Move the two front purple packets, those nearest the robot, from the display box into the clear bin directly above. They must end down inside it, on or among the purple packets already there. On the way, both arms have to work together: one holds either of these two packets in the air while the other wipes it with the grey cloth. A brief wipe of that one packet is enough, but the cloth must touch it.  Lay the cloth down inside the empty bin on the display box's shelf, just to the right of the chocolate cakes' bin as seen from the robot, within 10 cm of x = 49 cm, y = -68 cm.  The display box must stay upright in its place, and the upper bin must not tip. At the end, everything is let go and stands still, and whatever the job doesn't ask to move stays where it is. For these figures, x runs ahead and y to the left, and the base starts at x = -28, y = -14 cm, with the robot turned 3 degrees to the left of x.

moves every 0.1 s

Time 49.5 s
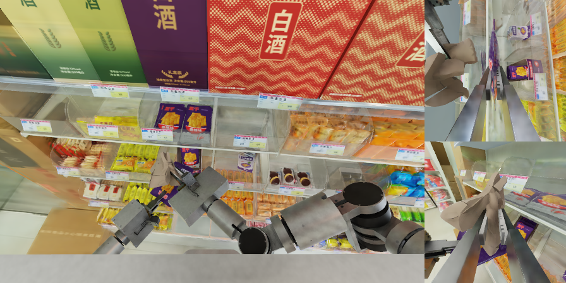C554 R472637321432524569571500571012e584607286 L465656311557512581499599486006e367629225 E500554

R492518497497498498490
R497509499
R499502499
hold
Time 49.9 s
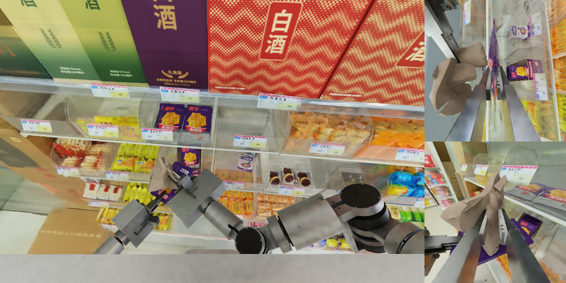C554 R471640320431526568570500571012e583607286 L465656311557512581499599486006e367629225 E500554

hold
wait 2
R501504501
R501508502
R502508505
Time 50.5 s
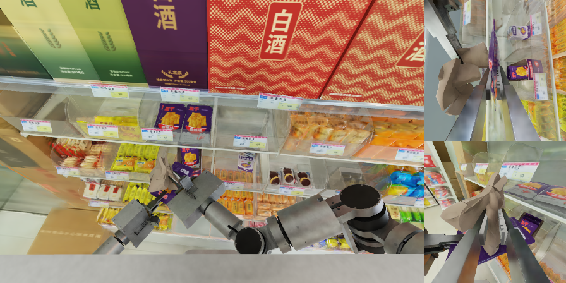C554 R471642320431526567570500572012e583608285 L465656311557512581499599486006e367629225 E500554

R503507507
R505506510
R506505512
R506503512
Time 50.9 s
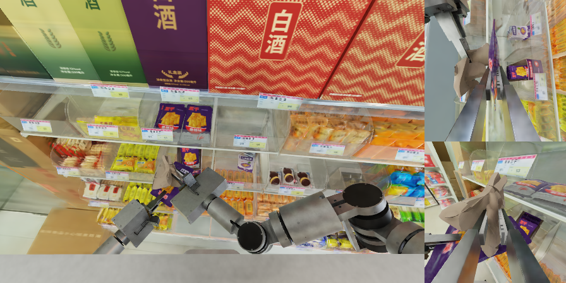C554 R472644324431526567570501572012e585608286 L465656311557512581499599486006e367629225 E500554

R505502510e506503499
R500501501e501505496
R497500493
R496500490
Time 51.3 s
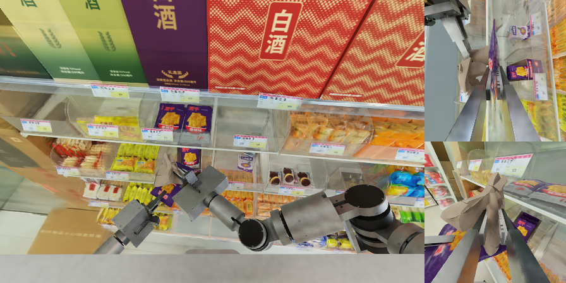C554 R473644325431526568570500571012e586609286 L465656311557512581498599486006e367629225 E500554

R494499488
R496499490
R497500493
R498500497
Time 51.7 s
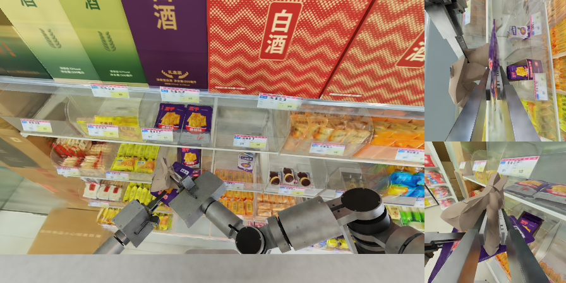C554 R471644321431526568570500571012e584609284 L465656311557512581498599486006e367629225 E500554

hold
hold
hold
R504492500
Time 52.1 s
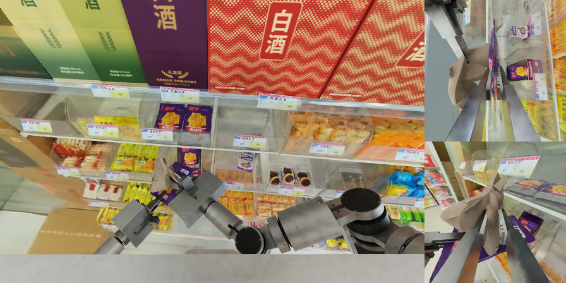C554 R471643320431526567570500572012e584609284 L465656311557512581498599486006e367629225 E500554

R507483499
R520484499500501500490
R533487499500503500490 Le504501491
R543493499501506501490 Le505501490
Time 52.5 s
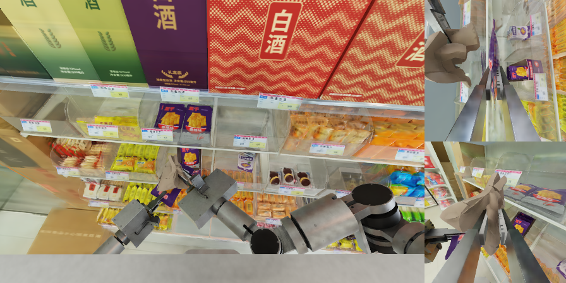C554 R481636319433526569572500570012e592610286 L465656311557512581499599486006e368629223 E500554

R549499498502508501490
R554501497502510501490 L500491501501499500500
R558501497501511502490 L500483501503498500500
R562504497501511501490 L499469501505495500500
